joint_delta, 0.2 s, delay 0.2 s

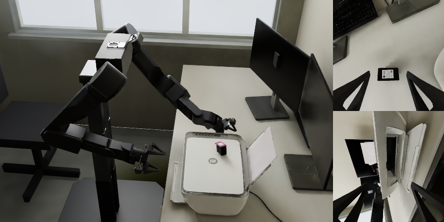R joints 43 3 -2 -115 -94 4 -1, 330 -225 130, 97 -3 -24, -24 0 -97, 98. L joints 34 -9 -59 63 21 35 -38, 678 72 64, 78 3 -63, -20 -94 -29, 84. Torso joints 20. Base. Camera 473 -1538 1310, -7 82 -56, 100 9 0

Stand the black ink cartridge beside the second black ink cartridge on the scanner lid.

R500500500500500500500501 L500507505467510488529501 B500500500
